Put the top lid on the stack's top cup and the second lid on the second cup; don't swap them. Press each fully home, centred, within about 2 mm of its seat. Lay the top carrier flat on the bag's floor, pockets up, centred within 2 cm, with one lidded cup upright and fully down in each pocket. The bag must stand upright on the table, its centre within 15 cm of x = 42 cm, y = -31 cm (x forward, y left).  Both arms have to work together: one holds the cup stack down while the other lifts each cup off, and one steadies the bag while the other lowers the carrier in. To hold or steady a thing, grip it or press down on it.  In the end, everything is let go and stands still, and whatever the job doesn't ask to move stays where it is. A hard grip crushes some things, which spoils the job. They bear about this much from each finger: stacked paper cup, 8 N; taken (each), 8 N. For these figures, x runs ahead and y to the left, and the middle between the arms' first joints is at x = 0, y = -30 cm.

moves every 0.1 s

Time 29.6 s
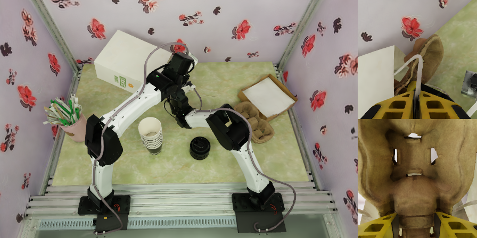C559 R490698429472496596489599501034 L498666409501557582574554461003

R486498511
R485497511499500499500
R484497510
R484497509
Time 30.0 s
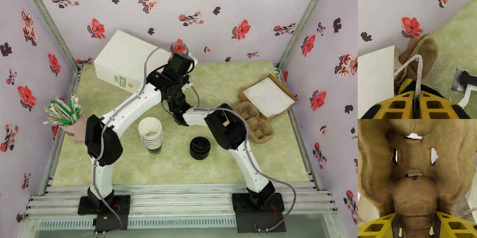C559 R487698432472496596489599501034 L498666409501557582574555461003

R482496507
R481496504
R483496502
R483496501 L502499499
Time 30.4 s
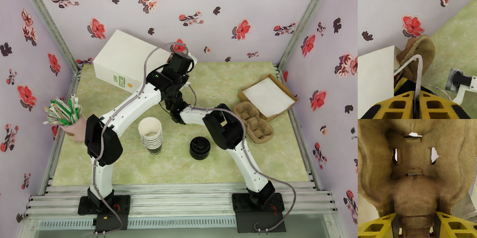C559 R485697433473496596489599501034 L498666409501557582574555461003

R483495500500499499500 L503499499
R482495499 L502499499
R481494498501498500500 L503499499
R481494496501497500500 L503499499
